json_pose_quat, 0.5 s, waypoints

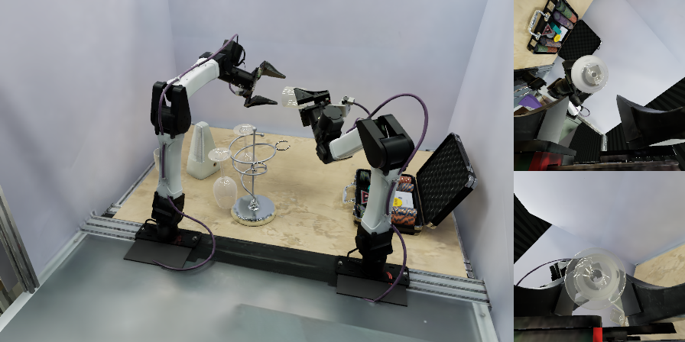R 394 -28 337, 87 35 35, 42 -16 -89, 67. L 381 48 364, 26 -87 -42, 68 -15 72, 88. Camera -829 -173 859, 81 19 -55, 23 -97 0
{"right": {"position": [0.394, -0.028, 0.337], "rotation": [0.603, -0.517, 0.242, -0.558], "gripper": 0.067}, "left": {"position": [0.381, 0.048, 0.364], "rotation": [0.529, 0.752, 0.381, -0.098], "gripper": 0.088}}

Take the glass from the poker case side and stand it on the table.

{"right": {"position": [0.394, -0.030, 0.338], "rotation": [0.603, -0.516, 0.240, -0.559], "gripper": 0.053}, "left": {"position": [0.399, 0.029, 0.352], "rotation": [0.547, 0.739, 0.387, -0.079]}}
